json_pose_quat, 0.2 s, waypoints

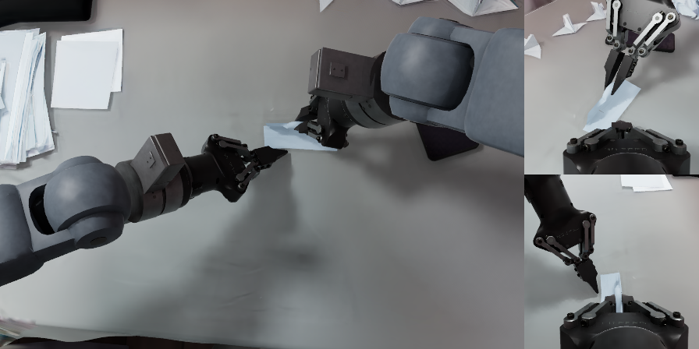R 412 -26 40, 6 59 -81, 100 -5 4, 9. L 380 2 8, 37 -60 -71, -85 -53 0, 0. Camera 172 -190 852, 20 25 -95, 7 -97 -24
{"right": {"position": [0.412, -0.026, 0.040], "rotation": [0.199, -0.685, -0.660, -0.238], "gripper": 0.009}, "left": {"position": [0.380, 0.002, 0.008], "rotation": [0.183, 0.808, -0.451, 0.333], "gripper": 0.000}}

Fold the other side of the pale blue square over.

{"right": {"position": [0.403, -0.025, 0.037], "rotation": [0.204, -0.684, -0.661, -0.230], "gripper": 0.003}, "left": {"position": [0.381, 0.002, 0.010], "rotation": [0.181, 0.809, -0.448, 0.335]}}
